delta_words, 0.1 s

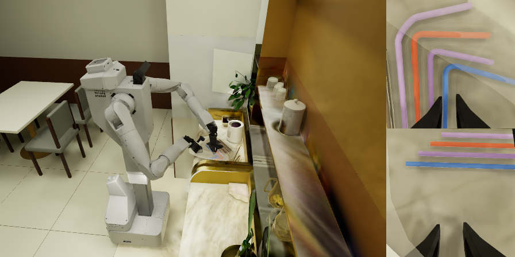R 64 1339 1627, 56 76 35, 53 0 -85, 25. L 173 1330 1594, 11 97 -19, -86 0 -51, 15. Base. Camera 1355, 0 56 83, 100 0 0

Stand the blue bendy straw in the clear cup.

R left 1 down 3 near 1 tipnear 1 tipleft 1 L right 1 near 2 tipaway 0 open 1 B500500500
